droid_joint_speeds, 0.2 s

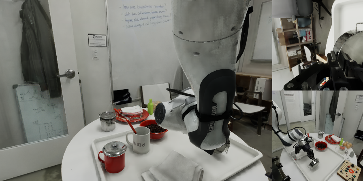R joints 62 66 -42 -123 -21 137 54, 444 -92 116, -7 -90 -42, 8 41 -91, 8. Camera 127 475 446, 86 -45 -25, -47 -88 -1

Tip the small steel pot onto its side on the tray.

[-0.01, 0.10, 0.03, 0.06, 0.02, 0.00, -0.01, 1.00]
